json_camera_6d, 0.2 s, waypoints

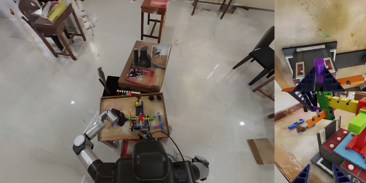R 23 382 1204, -68 -40 61, 71 -58 40, 35. L -114 276 1244, 28 30 91, -5 -94 33, 13. Camera 1338, -2 -50 -87
{"right": {"position": [0.023, 0.382, 1.204], "rotation": [-0.191, -0.707, -0.682, 0.707, -0.581, 0.404], "gripper": 0.035}, "left": {"position": [-0.114, 0.276, 1.244], "rotation": [-0.960, 0.133, 0.247, -0.047, -0.944, 0.326], "gripper": 0.013}}

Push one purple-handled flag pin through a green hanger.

{"right": {"position": [0.023, 0.382, 1.204], "rotation": [-0.190, -0.707, -0.682, 0.707, -0.580, 0.405], "gripper": 0.036}, "left": {"position": [-0.113, 0.276, 1.244], "rotation": [-0.961, 0.128, 0.246, -0.043, -0.945, 0.326], "gripper": 0.000}}
